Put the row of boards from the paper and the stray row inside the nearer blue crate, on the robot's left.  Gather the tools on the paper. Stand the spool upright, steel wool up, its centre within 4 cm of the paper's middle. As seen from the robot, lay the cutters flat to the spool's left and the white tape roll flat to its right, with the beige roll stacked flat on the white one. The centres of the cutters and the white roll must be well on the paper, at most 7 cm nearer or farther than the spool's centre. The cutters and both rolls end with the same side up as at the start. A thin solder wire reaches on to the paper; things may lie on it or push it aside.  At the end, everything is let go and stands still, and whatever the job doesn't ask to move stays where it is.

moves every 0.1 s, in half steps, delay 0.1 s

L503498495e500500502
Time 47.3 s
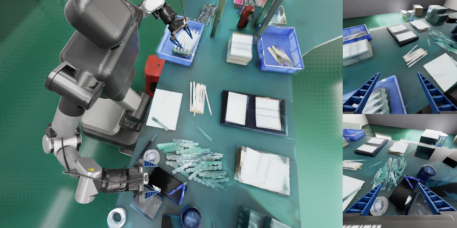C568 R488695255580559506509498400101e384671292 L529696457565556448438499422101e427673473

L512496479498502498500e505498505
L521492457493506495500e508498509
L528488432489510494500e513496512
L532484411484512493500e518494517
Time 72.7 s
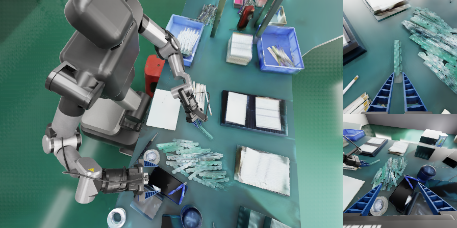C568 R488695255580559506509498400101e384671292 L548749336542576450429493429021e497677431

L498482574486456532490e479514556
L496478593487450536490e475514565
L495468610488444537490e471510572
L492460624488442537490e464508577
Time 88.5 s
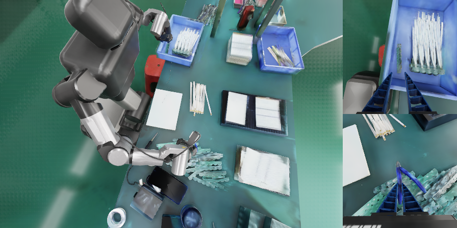C568 R531746318521586547589503454010e453667286 L492726491509588546598500483032e425660484

R469500734501440496491e556504560
R449498718499442496491e552500558
R433498691497446497491e547498555
R425498662497450497491e540496551
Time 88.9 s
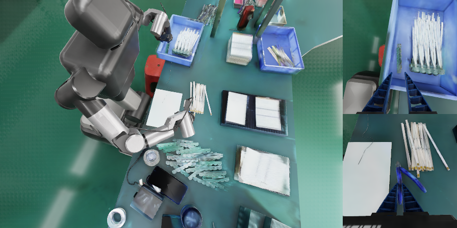C568 R521746362502586552600502493010e463668297 L492726491509588546598500483032e425660484

R424500629497456497491e532496544
R429502599497464497491e524494536
R445502567500474498491e518496525
R467502538500484498491e509496514
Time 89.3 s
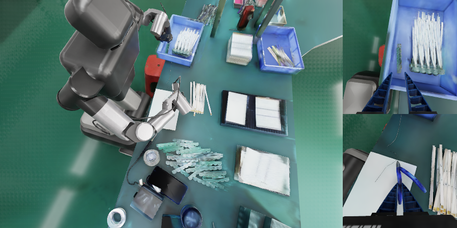C568 R507746384490586550598500519010e468668304 L492726491509588546598500483032e425660484

R489500515500494498491e504498507
R497498507
R500500502
hold
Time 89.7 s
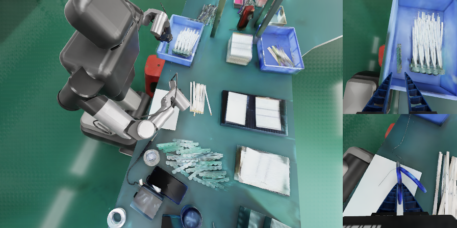C568 R505746385489586549598500521010e469667305 L492726491509588547598500483032e425660484

hold
R500510502
R500520502
R498526500
R498526500
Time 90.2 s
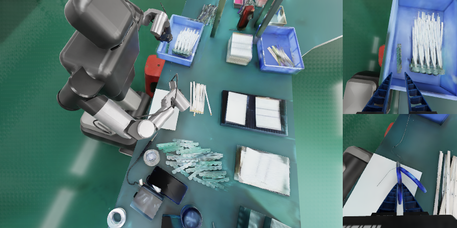C568 R505749385490586549598499521010e468668306 L492726491509588547598500483032e425660484

R498516500
R496514501
R498518502
R496518501
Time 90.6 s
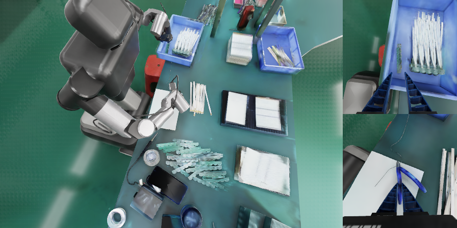C568 R505753385490587549598499521010e468669308 L492726491509588547598500483032e425660484

R498514500
R498512502
R497510503
R497506503
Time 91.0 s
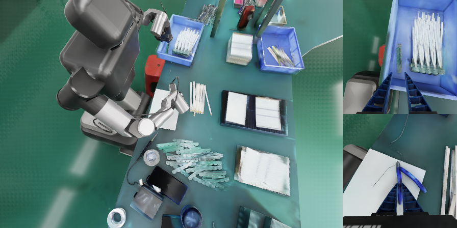C568 R505755385490587549598499521010e468670309 L492726491509588547598500483032e425660484

R498504500500500500522
R498502502500500500522
R498502500500500500517
hold
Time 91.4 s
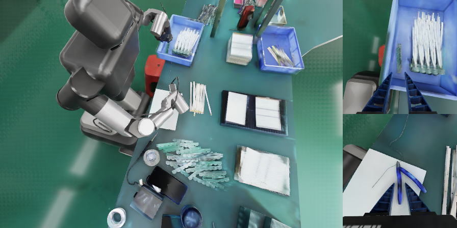C568 R505755385490587549598499521031e467670309 L492726491509588547598500483032e425660484

hold
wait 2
R498492500
R498482500
R502478498e512482489
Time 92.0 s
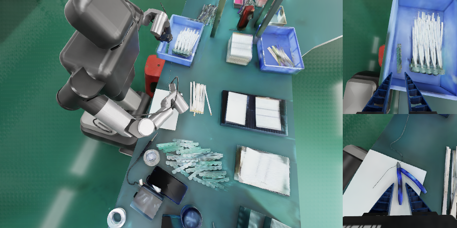C568 R504754386490586549598500521032e468670308 L492726491509588546598500483032e425660484

R503476497e514482491
R505476497498498500540
R502476500500498500540
R504484501500500500540
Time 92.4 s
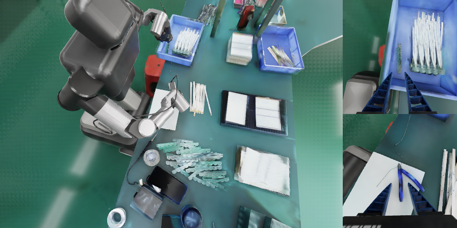C568 R505750386489586549598500522065e469667307 L492726491509588546598500483032e425660484

R504494499500500500537
R504496499500500500524
R502496500500500500510
R502496500
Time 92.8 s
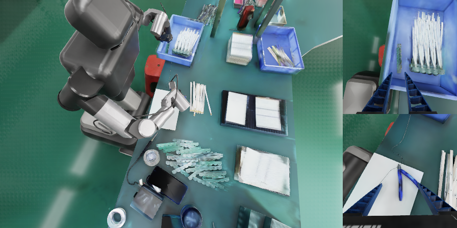C568 R505749385489587549598500522101e469667306 L492726491509588546598500483032e425660484

R502496500
hold
hold
hold
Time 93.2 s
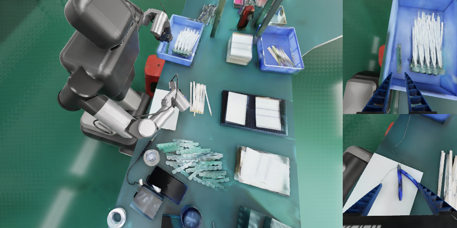C568 R505749385489587549598500522101e468667305 L492726491509588546598500483032e425660484

hold
R500500490502502500500e494504491
R500500461504506501500e475510469
R495502419507508503500e450518441
R489504373507512503500e423522418
R476506331504516499500e395516404
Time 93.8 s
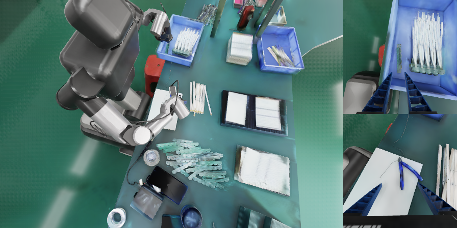C568 R505748370491584553598499518101e459669295 L492726491509588546598500483032e425660484

R457506294497516497500e373504397
R434504271489510496500e362486403
R414494263481506496500e361466414
R399480272475500497500e367448424
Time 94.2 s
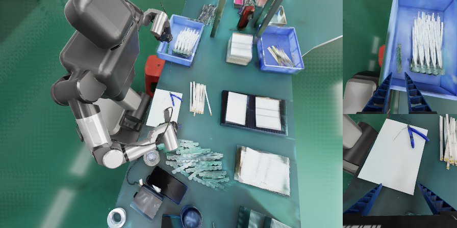C568 R493747325498588547599496512101e435666276 L492726491509588546598500483032e425660484

R394468296471492498500e385436441
R402462333472490502500e407436457
R420466378478490503500e434446471
R452478431486492503500e462466486
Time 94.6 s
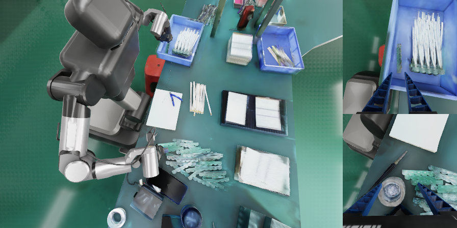C568 R475740290496595529598498520101e416656266 L492726491509588546598500483032e425660484

R478492474495496503500e487486495
R495500495
R498500500
R498500500
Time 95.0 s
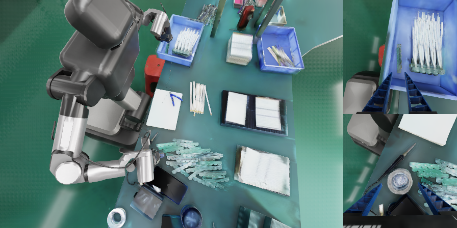C568 R472738286494596527598500522101e413653265 L492726491509588547598500483032e425660484

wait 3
R500512498
R500524498
R502530500
R504530499e513490493
R504528499e514484491
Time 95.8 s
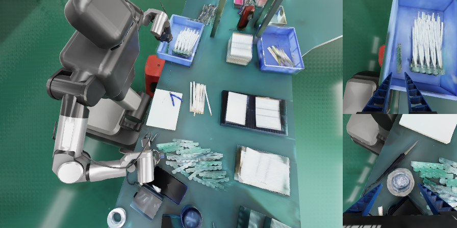C568 R472744287494596528598500521101e414654265 L492726491509588547598500483032e425660484

R499524494
R502524500
R502524502
R502520502
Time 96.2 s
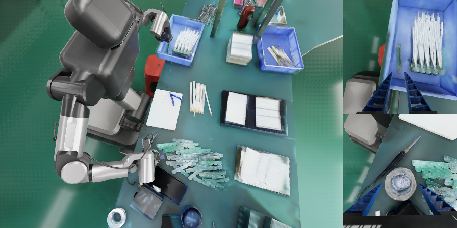C568 R472749286494596527598500522101e416654265 L492726491509588547598500483032e425660484

R502518502e508496498
R504512501e507492496
R501506496
R502502498500500498460
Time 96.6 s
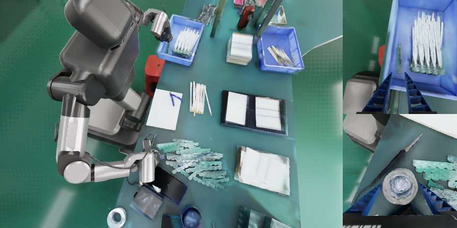C568 R472751286494596527598500522101e417654265 L492726491509588547598500483032e425660484

R502502500500500498460
R500502500500500500460
R500500500500500500460
R500500500500500500460
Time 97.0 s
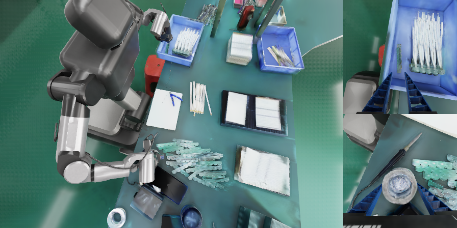C568 R472751286494596527598500522090e417653265 L492726491509588547598500483032e425660484

R500490500
R500478500
R500470500
R500470500
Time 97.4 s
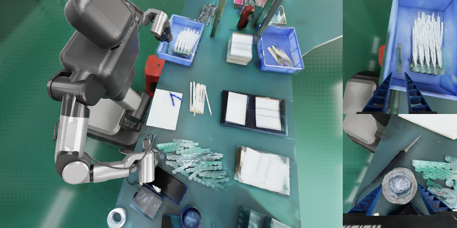C568 R472748286494596527598500522090e417652264 L492726491509588547598500483032e425660484

R500472500
R500472498e501470487
R500470498e501466487
R503470497
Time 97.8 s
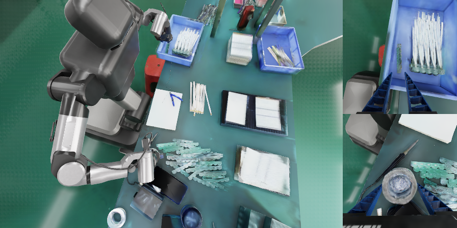C568 R472742286494596527598500522090e416647262 L492726491509588547598500483032e425660484

R504470501
R502470500
R504482499
R502494500
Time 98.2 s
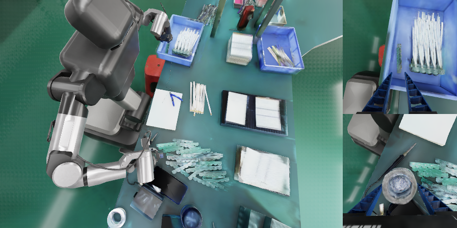C568 R472737286494596527598500522090e416644261 L492726491509588547598500483032e425660484

hold
hold
R507502513e504506501
R522510546506502501490e522522506
R541518595513502501490e544544515
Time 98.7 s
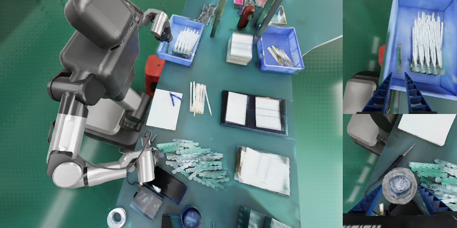C568 R474738289494596528598500521090e420646262 L492726491509588546598500483032e425660484

R558520637515500501490e569560528
R568514672515492501490e595566541
R568504698511486504490e619560556
R559492706507480503490e634546571
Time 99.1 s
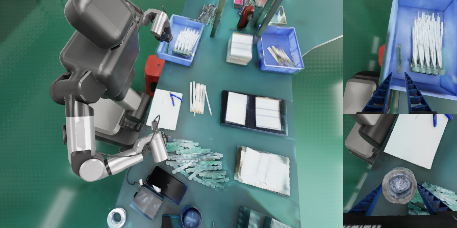C568 R486742323490592537598501522090e436657270 L492726491509588546598500483032e425660484

R543482699500474498490e634528581
R524478679493474495490e628510589
R511478653490472492490e614494590
R501482618488474490490e592486584
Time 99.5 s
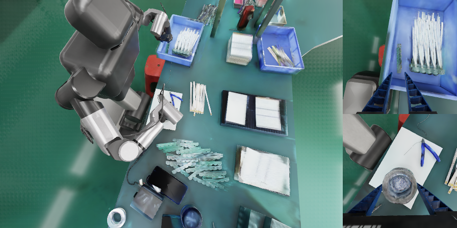C568 R491739360486594532593501538090e460661286 L492726491509588546598500483032e425660484

R497486580488480492490e568484569
R497492544490488494490e540486543
R501498516495496497490e516494519
hold
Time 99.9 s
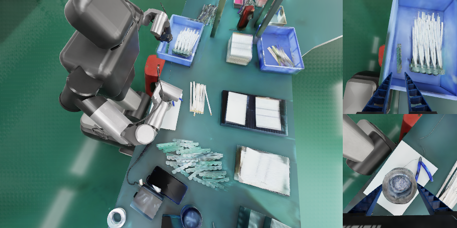C568 R491737371487596525589500546090e470659296 L492726491509588546598500483032e425660484

hold
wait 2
R500510500
R500522500
R498528500
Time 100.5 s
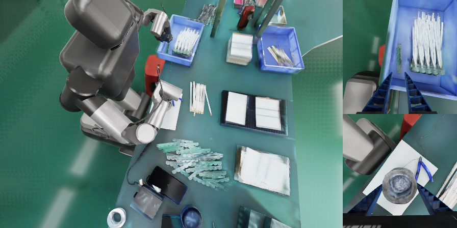C568 R491739371488596525589500546090e471659297 L492726491509588547598500483032e425660484

R496530501e507492503
R498530500e509490504
R501528496
R502516498
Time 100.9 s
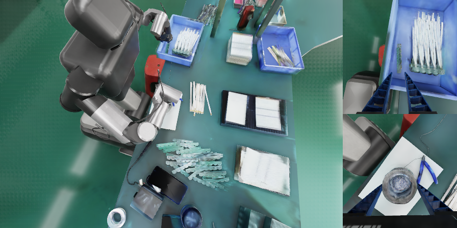C568 R491745371488596525589500546090e471659298 L492726491509588547598500483032e425660484

R498514502
R498520502
R496520501
R498514500
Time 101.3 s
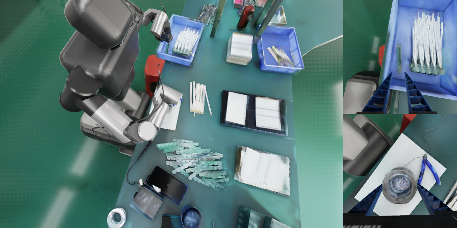C568 R491748371487596525589500546090e471661299 L492726491509588547598500483032e425660484

R498512502
R498510502
R498508500
R500504500500500500514
